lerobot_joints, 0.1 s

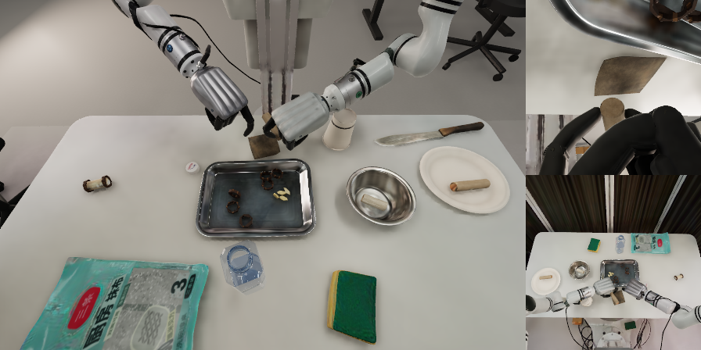R joints 61 -79 -8 -100 -66 44 -36, 335 -103 81, -33 18 -93, 53 85 -2, 70, tips -40 80 132, -52 138 140, -39 71 78, -49 76 61, -64 78 50. L joints -59 -101 11 -61 97 56 -14, 339 10 54, -45 -48 -75, 52 -83 21, 20, tips 19 96 118, 42 116 141, 33 73 79, 47 77 69, 61 81 58. Camera 719 7 469, -53 -6 -84, -5 100 -4
{"right_j1.pos": 61.3, "right_j2.pos": -79.1, "right_j3.pos": -8.1, "right_j4.pos": -99.9, "right_j5.pos": -65.6, "right_j6.pos": 44.0, "right_j7.pos": -36.4, "right_grip.pos": 68, "right_thumb_x.pos": -40.3, "right_thumb_y.pos": 80.3, "right_thumb_z.pos": 131.9, "right_index_x.pos": -52.1, "right_index_y.pos": 137.7, "right_index_z.pos": 140.2, "right_middle_x.pos": -38.5, "right_middle_y.pos": 70.6, "right_middle_z.pos": 77.6, "right_ring_x.pos": -49.0, "right_ring_y.pos": 75.5, "right_ring_z.pos": 61.0, "right_little_x.pos": -63.9, "right_little_y.pos": 78.3, "right_little_z.pos": 49.9, "left_j1.pos": -59.4, "left_j2.pos": -100.9, "left_j3.pos": 11.0, "left_j4.pos": -60.9, "left_j5.pos": 96.6, "left_j6.pos": 56.0, "left_j7.pos": -13.6, "left_grip.pos": 20, "left_thumb_x.pos": 19.0, "left_thumb_y.pos": 95.6, "left_thumb_z.pos": 118.1, "left_index_x.pos": 41.6, "left_index_y.pos": 115.9, "left_index_z.pos": 141.1, "left_middle_x.pos": 32.6, "left_middle_y.pos": 73.3, "left_middle_z.pos": 79.2, "left_ring_x.pos": 47.1, "left_ring_y.pos": 77.1, "left_ring_z.pos": 69.1, "left_little_x.pos": 61.0, "left_little_y.pos": 81.3, "left_little_z.pos": 58.4}

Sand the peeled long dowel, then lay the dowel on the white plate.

{"right_j1.pos": 60.9, "right_j2.pos": -84.6, "right_j3.pos": -12.7, "right_j4.pos": -101.2, "right_j5.pos": -62.8, "right_j6.pos": 49.5, "right_j7.pos": -53.4, "right_grip.pos": 83, "right_thumb_x.pos": -41.1, "right_thumb_y.pos": 77.7, "right_thumb_z.pos": 133.6, "right_index_x.pos": -51.9, "right_index_y.pos": 141.0, "right_index_z.pos": 140.1, "right_middle_x.pos": -38.5, "right_middle_y.pos": 70.6, "right_middle_z.pos": 77.6, "right_ring_x.pos": -49.0, "right_ring_y.pos": 75.5, "right_ring_z.pos": 61.0, "right_little_x.pos": -63.9, "right_little_y.pos": 78.3, "right_little_z.pos": 49.8, "left_j1.pos": -64.2, "left_j2.pos": -101.0, "left_j3.pos": 12.3, "left_j4.pos": -61.6, "left_j5.pos": 98.0, "left_j6.pos": 52.3, "left_j7.pos": -10.1, "left_grip.pos": 0, "left_thumb_x.pos": 19.2, "left_thumb_y.pos": 95.4, "left_thumb_z.pos": 118.5, "left_index_x.pos": 41.6, "left_index_y.pos": 115.9, "left_index_z.pos": 141.1, "left_middle_x.pos": 32.6, "left_middle_y.pos": 73.3, "left_middle_z.pos": 79.2, "left_ring_x.pos": 47.1, "left_ring_y.pos": 77.1, "left_ring_z.pos": 69.0, "left_little_x.pos": 61.0, "left_little_y.pos": 81.3, "left_little_z.pos": 58.4}
